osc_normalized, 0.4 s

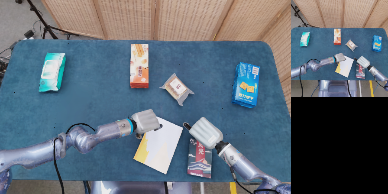R 390 -232 64, 13 21 -97, 53 81 25, 60, tips -30 83 127, -46 133 146, -40 75 88, -58 70 83, -71 71 70. L 377 -33 51, -31 -9 -95, 45 -89 -7, 60, tips 4 85 129, 19 138 148, 25 77 92, 37 78 76, 51 81 62. Camera 221 -24 843, 37 0 -93, 2 -100 0

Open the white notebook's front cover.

[-0.084, 0.257, -0.056, 0.026, 0.003, -0.061, -0.27, 0.000, 0.000, 0.000, 0.000, 0.000, 0.000, 0.000, 0.000, 0.000, 0.000, 0.000, 0.000, 0.000, 0.000, 0.000, 0.051, 0.135, -0.058, -0.002, 0.051, 0.072, -0.08, 0.000, 0.000, 0.000, 0.000, 0.000, 0.000, 0.000, 0.000, 0.000, 0.000, 0.000, 0.000, 0.000, 0.000, 0.000]
